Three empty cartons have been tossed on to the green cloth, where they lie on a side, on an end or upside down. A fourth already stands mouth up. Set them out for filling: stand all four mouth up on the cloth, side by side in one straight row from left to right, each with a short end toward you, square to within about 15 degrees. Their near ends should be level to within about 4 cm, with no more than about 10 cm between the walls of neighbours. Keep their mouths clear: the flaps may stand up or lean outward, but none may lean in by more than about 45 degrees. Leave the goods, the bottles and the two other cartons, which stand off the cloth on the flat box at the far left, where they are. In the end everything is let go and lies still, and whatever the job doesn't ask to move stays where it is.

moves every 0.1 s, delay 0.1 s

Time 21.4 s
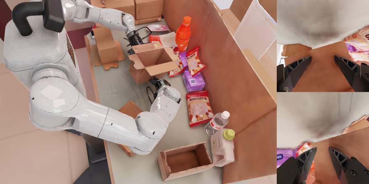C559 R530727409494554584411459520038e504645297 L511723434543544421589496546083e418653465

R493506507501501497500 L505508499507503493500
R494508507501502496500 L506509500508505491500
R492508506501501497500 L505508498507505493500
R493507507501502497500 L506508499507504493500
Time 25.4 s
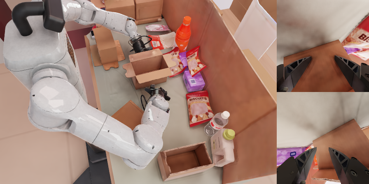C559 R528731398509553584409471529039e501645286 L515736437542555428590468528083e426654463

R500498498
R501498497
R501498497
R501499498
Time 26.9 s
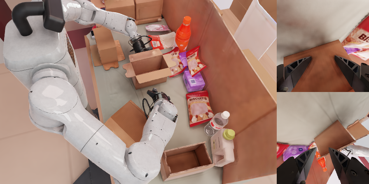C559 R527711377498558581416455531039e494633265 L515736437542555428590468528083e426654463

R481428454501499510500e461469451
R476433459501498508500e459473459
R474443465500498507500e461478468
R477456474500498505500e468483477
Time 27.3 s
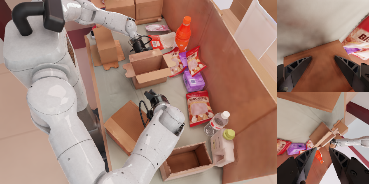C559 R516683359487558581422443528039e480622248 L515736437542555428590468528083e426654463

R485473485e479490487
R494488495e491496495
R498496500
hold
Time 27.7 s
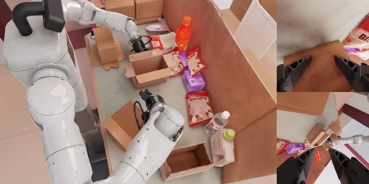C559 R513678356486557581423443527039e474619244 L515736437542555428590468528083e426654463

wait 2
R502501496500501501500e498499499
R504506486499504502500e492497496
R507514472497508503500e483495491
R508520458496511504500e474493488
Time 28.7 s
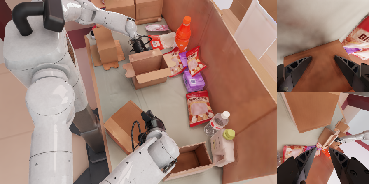C559 R516691327503562579440438551039e454615237 L515736437542555428590468528083e426654463

R479532427500526510500e436499494
R469532432503527510500e432502500
R461531443506528510500e430507507
R454532455508528510500e431511514
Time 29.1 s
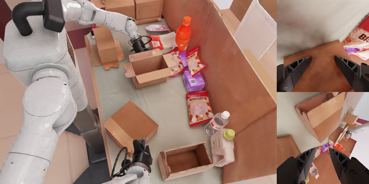C559 R505703301523561576471430565039e428616237 L515736437542555428590468528083e426654463

R449531471511528509500e433515521
R448529487513527508500e436517527
R450526503515525508500e442520532
R456522517516523506500e449521536
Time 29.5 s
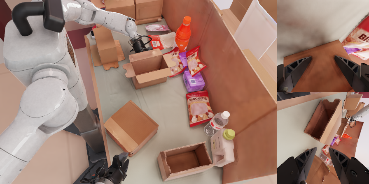C559 R485714294545551573504417556039e404622247 L515736437542555428590468528083e426654463

R463518526516521505500e457521537
R470513533516519504500e464519537
R478509534515516503500e472517534
R485506531512512502500e479514529
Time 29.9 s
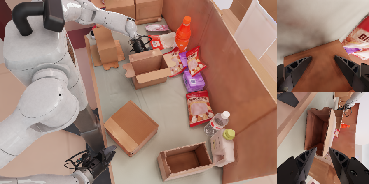C559 R473720306561539569521408533039e388629260 L515736437542555428590468528083e426654463

R491503524509509501500e486510522
R495501515505506500500e492506513
R498501506502502500500e497502506
hold
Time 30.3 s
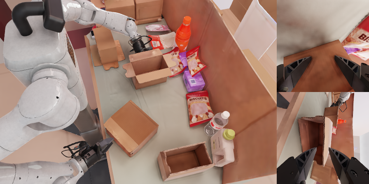C559 R470720313567533567524406523039e384632266 L515736437542555428590468528083e426654463

hold
hold
hold
R504499503502500499511 L500500498
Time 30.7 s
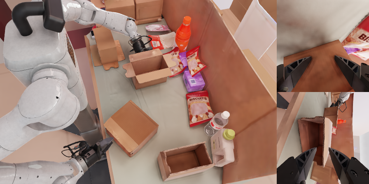C559 R471720313567533567523406523041e384634267 L515736437542554428590468528083e426654463

R508498508503499497511 L501500496
R510497511504499496507 L500501496
R509498510503499497500 L500502496
R509499510504499497500 L500502495
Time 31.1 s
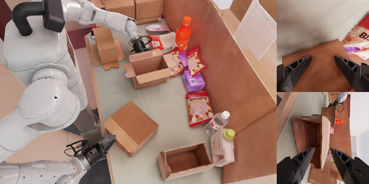C559 R474719317568526569519404519050e385638267 L516736435543554428590467528083e426654463

R509500511505499496500 L500501494
R510500512505500495500 L500501493
R509500511504500496500 L500502495
R509500510504500496500 L500502494
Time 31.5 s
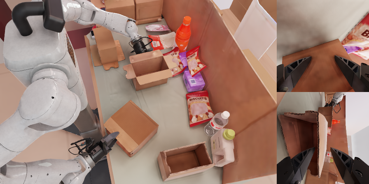C559 R478719320569518570513402513050e387643268 L516736434543554428590467528083e426654463

R509501510504500496500 L501502493
R510501511505500496500 L501501492
R509500511504500496500 L501501493e504497501
R509500511504500496486 L501501492e504496502
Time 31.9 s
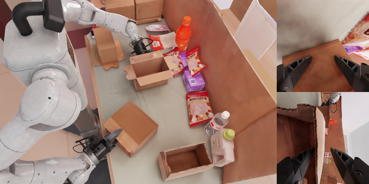C559 R482719325570509571506400507047e390650270 L517736431542554428590468529083e426654463

R509500511505500496486 L501500493
R510500511505500496491 L502500493
R509501510504500496500 L501501493
R507501509502500498490 L502501490
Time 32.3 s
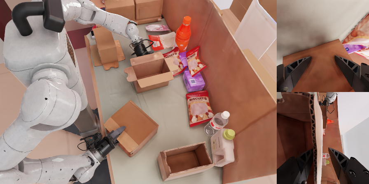C559 R486719329570501571501400501034e393655272 L518736428543555428590467529083e427653463

R505501507501500500490 L503501486
R502500504500499500468 L503501484
R501499502500499500473 L503501483
R500500501500500500486 L502501489
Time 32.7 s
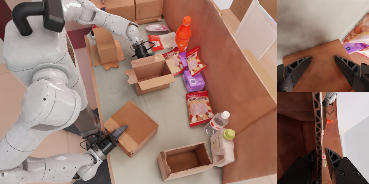C559 R487719330570501572501400501004e393657272 L519736424543555428590467529083e427653463

L502501488e506497500
L503501487500501500500e507497500
L502500490
R498494498 L503500490
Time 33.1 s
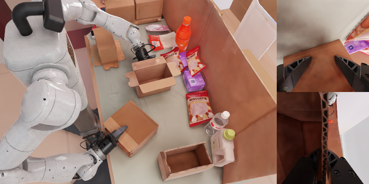C559 R487719330570501571501400501005e393656272 L520736420542554427590467528083e428653463

R497489495 L503501486
R496488492 L504500483
R496489492 L503500484
R497493494 L502501489
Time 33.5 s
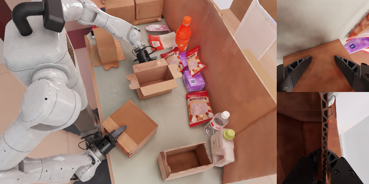C559 R486715328570501571501400500005e392653271 L522736415542555428590467528083e429653462

R498493495 L502501489e507498500
R498491494499499500496 L502501489e507497500
R497491494 L503499489
R498492494 L504499490
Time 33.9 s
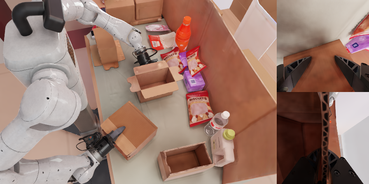C559 R485712326569501572500400501005e390650269 L523736412542555428590467528083e431653462

R498493495 L503500489
R498493495499499500496 L502500490
R499495496 L501500492
R499495496 L501501493
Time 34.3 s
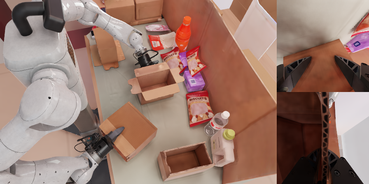C559 R484709325569501573500400502005e390647268 L523736409542554427590467528083e431653462

R499495497500499499496 L501501493
R499495497 L501501493e507497499
R499496497 L501500493e507496500
R499496497499500500496 L502499494500502500500
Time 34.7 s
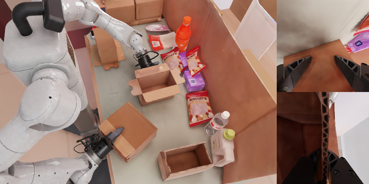C559 R484707324568501573500400502005e390646267 L524736406542554427590467528083e432653462

R499496497 L502499495
R499497497499499500496 L502500495
R500497498 L501501496
R500497498 L501501496
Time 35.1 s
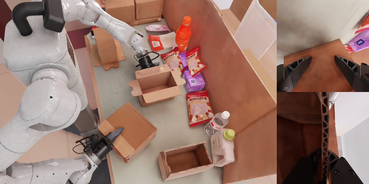C559 R483706323567502574499400503005e389645266 L524736405541554427591467527083e434653461

R499498498 L501501497
R499498497 L501501496
R500497498 L501500496
R500497498499499499496 L501500496
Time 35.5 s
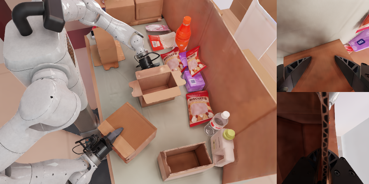C559 R483705323567502574499400503005e389644266 L525736404541554427591468527083e434653461

R500497498 L501500496
R499497498 L501500496
R499497498 L500500495e505496501
R499497498 L501501495e505496501
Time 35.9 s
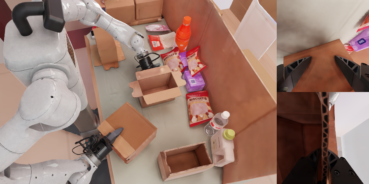C559 R483704322567502575499400504005e389643265 L525736403541554427591468527083e435653461

R500497498 L501500497
R500498498 L501499498
hold
hold
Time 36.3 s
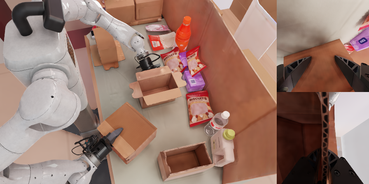C559 R483704322567502575499400504005e389642265 L525736402541554427591467527083e435652461

hold
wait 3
R499495498499498500496 L502500494
R498490495498497499496 L504500488
R499488493497497498496 L504500483
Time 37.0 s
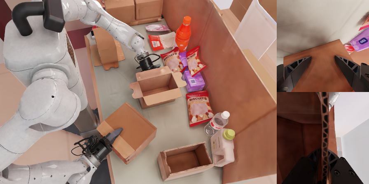C559 R483702321565502576498400505005e389640264 L526736401541555427591468527083e436652461

R498487494497497499496 L504500483
R499492496498498499496 L503500489
R499492496498497499496 L503499489
R499490495497496499496 L504499487
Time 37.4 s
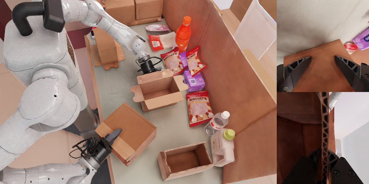C559 R482698319562504578496400508005e389636261 L527737396541555427591468527083e438653459

R499488494496496498496 L504499483
R500487494497496498496 L504499483
R500492497498497499496 L502500489
R500492497497497499496 L503499488e508497497
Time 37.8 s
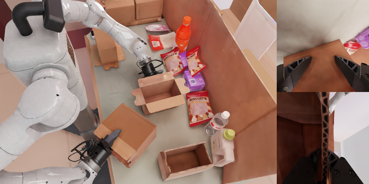C559 R482693317558506581494401511005e390632259 L529736391541554427591468527083e439654458

R500490495496496498496 L504500487e510497497
R501488494496495498496 L505499484
R500487495496494498496 L505499484
R500491497497496498496 L503499488
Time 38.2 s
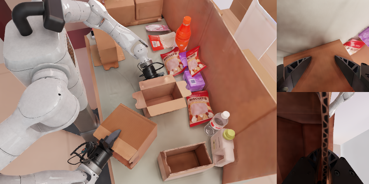C559 R482688315552509585490402516005e391628256 L530736385541554427591468527083e442654456

R501492496497497498496 L502499488
R501490496496496498496 L503499487
R502488495496494498496 L504499483
R502487495496494498496 L504499483
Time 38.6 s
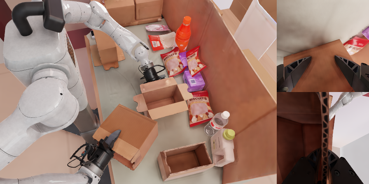C559 R482684313547511587486403520005e392624254 L532736380541554427591468527083e444655454

R501492497497496498496 L503500489
R502492497497496498496 L503500490
R503490496496495498496 L504500488500501500500
R504488496495494497496 L504499484
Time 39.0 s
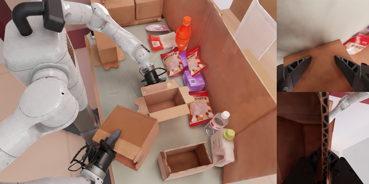C559 R483680311542514590482404523005e394621252 L533736376541554427591468527083e446656452

R503488496495494497496 L505499484
R502492497497496499496 L503500489
R503492497497497499496 L503500489
R504490497496496498496 L504501488e509498494
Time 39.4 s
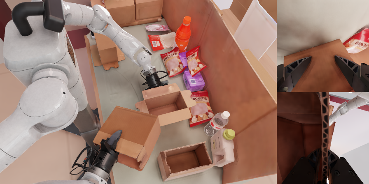C559 R484677310537517591479406526005e396619250 L534736372541554427591468526083e448656450

R505488496495495497496 L504500484e511498493
R505487496496494497496 L505499484
R503492497497496498496 L503499490
R504493498497497499496 L503499489
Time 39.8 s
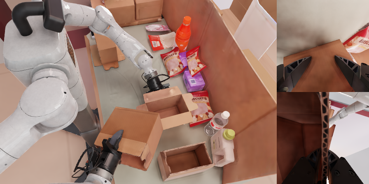C559 R486672309531521593474408529005e398617249 L536736367540554426591468526083e451656447

R505491498496496499496 L504500488
R507488497496495497496 L504499484
R507488496496495497496 L505499484
R505493497497497499496 L503499489
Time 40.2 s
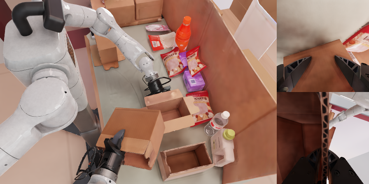C559 R488667308526525593470410532005e401615247 L537736361540554426591468526083e453657445

R505494497497497499496 L503499489
R507492498497497499496e511491493 L504500488
R509489497497497498496e513489493 L505499484500501500500
R508490497497496498496 L505500484
